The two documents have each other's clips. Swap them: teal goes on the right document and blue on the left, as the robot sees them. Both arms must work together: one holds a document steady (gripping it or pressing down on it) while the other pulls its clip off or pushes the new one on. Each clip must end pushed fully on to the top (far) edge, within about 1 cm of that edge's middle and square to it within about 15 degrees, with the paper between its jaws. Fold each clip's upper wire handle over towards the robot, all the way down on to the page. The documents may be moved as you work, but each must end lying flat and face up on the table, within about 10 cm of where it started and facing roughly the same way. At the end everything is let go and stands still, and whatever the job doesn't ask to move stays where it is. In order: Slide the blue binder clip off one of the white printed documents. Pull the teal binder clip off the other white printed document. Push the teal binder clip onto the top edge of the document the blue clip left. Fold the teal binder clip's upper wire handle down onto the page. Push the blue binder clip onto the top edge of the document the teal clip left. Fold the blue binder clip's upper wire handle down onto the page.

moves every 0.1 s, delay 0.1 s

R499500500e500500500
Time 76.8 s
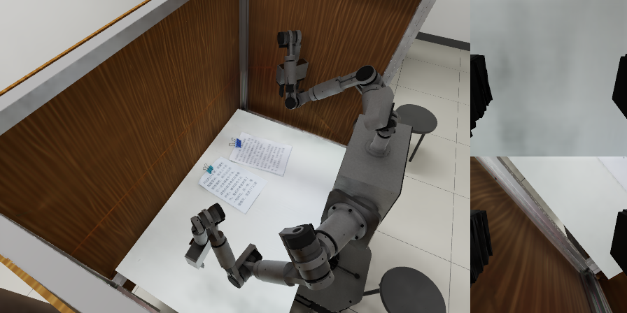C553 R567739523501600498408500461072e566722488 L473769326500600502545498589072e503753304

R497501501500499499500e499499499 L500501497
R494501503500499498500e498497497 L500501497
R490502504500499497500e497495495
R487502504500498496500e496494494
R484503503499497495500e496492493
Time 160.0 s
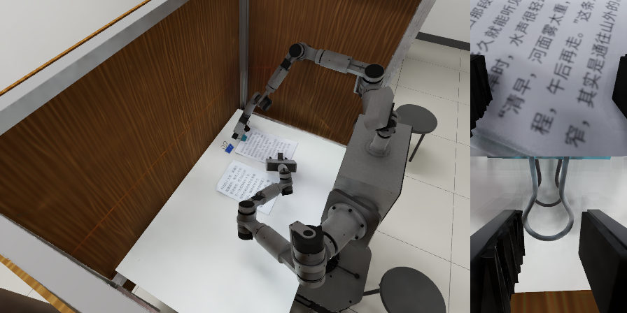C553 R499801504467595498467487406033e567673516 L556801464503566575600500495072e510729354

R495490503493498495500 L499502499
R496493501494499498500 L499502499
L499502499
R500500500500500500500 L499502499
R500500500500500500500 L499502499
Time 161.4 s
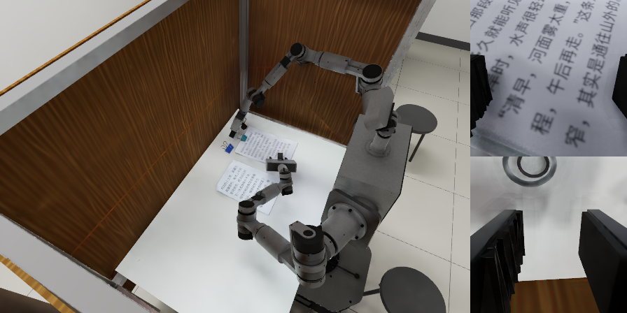C553 R494798505466594494468483407033e568676519 L556801464503566575600500495072e510729354

R490501496503501506500e490492479 L499502498
R490499495502500506500e490491476 L499502499
R491497496501499506500e491490475 L499502499
R492495496500498505500e492489473 L499502499
R495493498500498504500e493488473 L499502499
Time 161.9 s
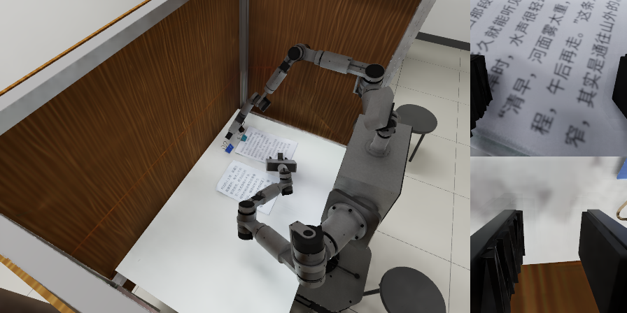C553 R490798502456590496470481406033e565672509 L556801464503566575600500495072e510729354

R497490498498499503500e494488472 L499502498
R501488502498498501500e496487472 L499502499
R504487504497500499500e494486460 L499502499
R507485505496501498500e492484448 L500501498
R507480504496501497500e492483442 L499502499
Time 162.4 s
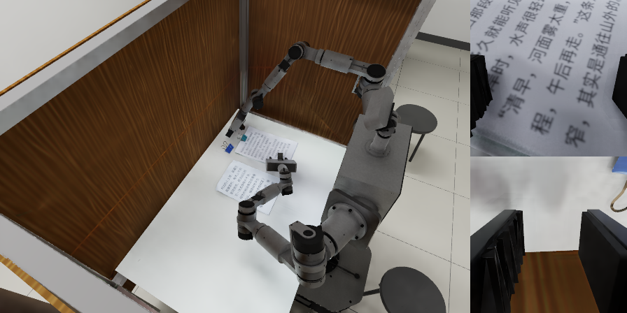C553 R491793503456590493473479406033e564667506 L556801464503566575600500495072e510729354

R506480507497502497500e491486436 L499502499
R505485510499502498500e488492430 L499502498
R505489510500501498500e486497426 L499502499
R503493506e484501423 L499502499
R501497502e482504421 L499502499
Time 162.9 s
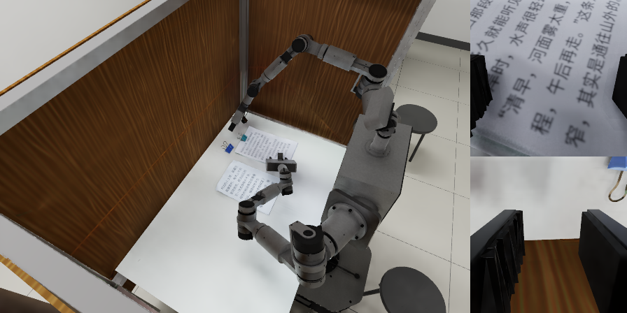C553 R494786507460591492470478407033e566661507 L556801464503566575600500495072e510729354

Re481506420 L499502499
Re481507420 L499501499
Re481507420 L499502498
Re481507420 L499502498
Re481507420 L499502499
Re481507420 L499502499
Re481507420 L499502499
Re481507420 L499502499
R500501501501501499500e499500497 L499502499
R501504503502502500500e497501493 L499502499
R502507505504502501500e496501488 L499502498
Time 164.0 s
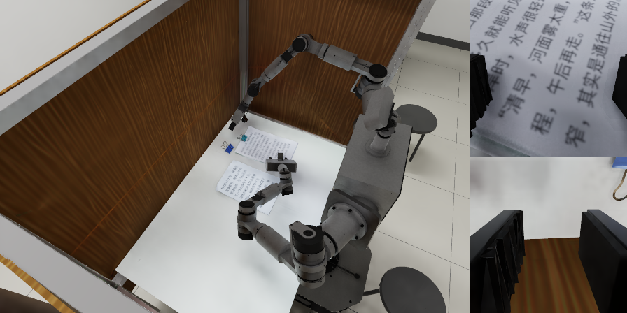C553 R494787509459591494468480407033e566661505 L556801464503566575600500495072e510729354

R504509507507503502500e494501483 L499502498
R503509506508504503500e493502479 L499502499
R503508505507503504500e493502476 L499502499
R502505504506501506500e493503475 L499502499
R501501502505502507500e494502473 L499501499
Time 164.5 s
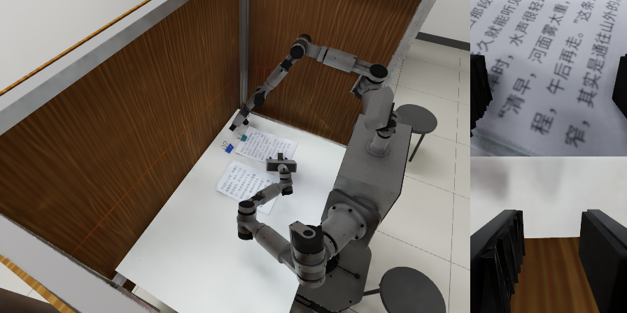C553 R495791512452588507464488408033e563662495 L556801464503566575600500495072e510729354

R501498498503500507500e494503469 L499501499
R500495494501498507500e496503470 L499502499
R502494492500498506500e497503472 L499502498
R503493490498498505500e498502475 L499502498
R503493490497498504500e499502478 L500502499
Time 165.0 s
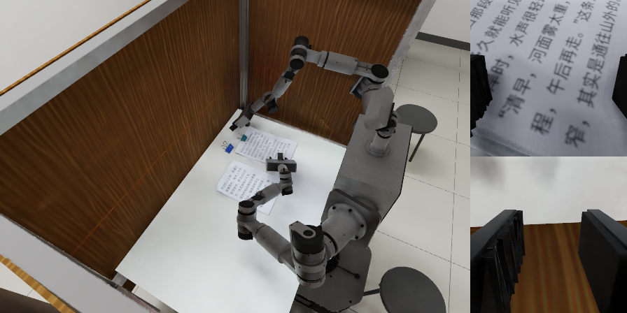C553 R496788509441581507466484407033e561663482 L556801464503566575600500495072e510729354

R504494491497498502500e500502482 L499502499
R504496492497498501500e500501486 L499502499
R502498495e500501492 L499502499
R501500497e500500496 L499502499
R500500498 L499502499
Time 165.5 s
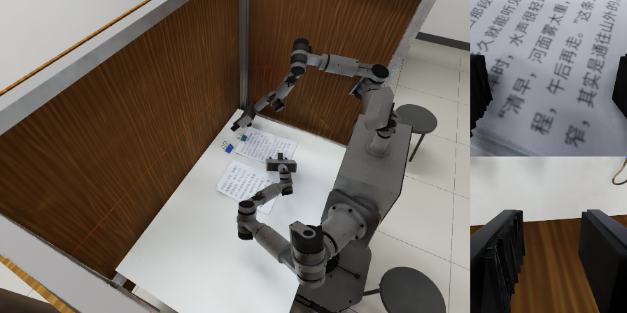C553 R497786507439579503469480407033e561664475 L556801464503566575600500495072e510729354

L499502498
L499502498
L499502499
L499502499
L499502499
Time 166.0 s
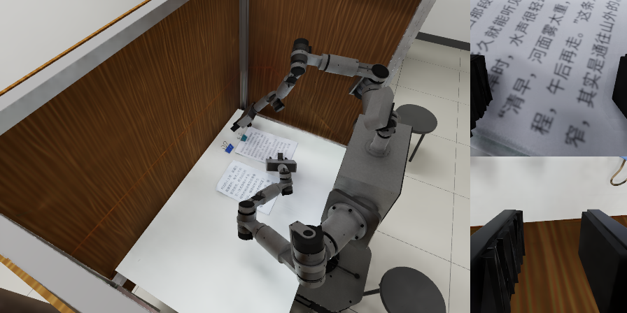C553 R497786506439579503469479407033e561664475 L556801464503566575600500495072e510729354

L499502499
L499501499
Re500501499 L499502499
R496500500499500501500e499503499 L499502498
R492499500498499501500e499505500 L499502498
R490500500498498500500e499506499 L499502499
R489501499498497499500e498508499 L499502499
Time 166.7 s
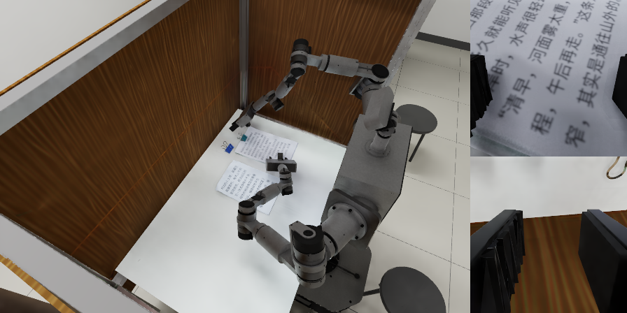C553 R494785506438579500470477408033e561665475 L556801464503566575600500495072e510729354

R489502498497497499500e498510499 L499502499
R489503497497497498500e498512498 L499502499
R492506496497496496500e498513498 L499502498
R495508495497496494500e498513499 L499502499
R499510496497497492500e498513499 L499502499
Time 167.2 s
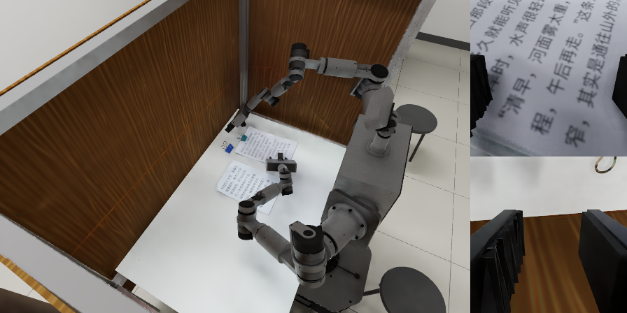C553 R489787504444582492473472408033e560671474 L556801464503566575600500495072e510729354

R503512497498497491500e498514499 L499502498
R507514499499497490500e499514499 L499502499
R510514500500498490500e499513499
R512513502501499490500e499511498 L499502498
R512512504502500490500e500510499 L499502498
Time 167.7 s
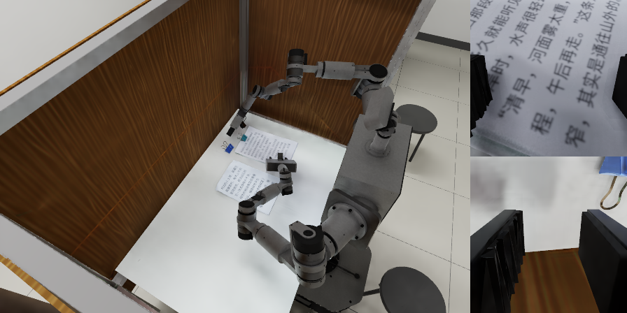C553 R493794503460591488472475407033e559677474 L556801464503566575600500495072e510729354

R512511505503500490500e500509499 L500502499
R511509505502500492500e500508500 L499502499
R508506504502500495500e500506500 L499502499
R505504503501500497500e500503500 L499502499
R502501501e500502500 L499502498
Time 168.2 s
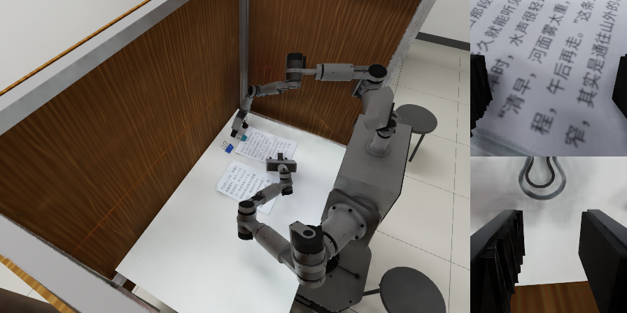C553 R497798505471595491469482407033e559681473 L556801464503566575600500495072e510729354

L499502499
L499502499
L499501499
L499501499
L499502498
L499502499
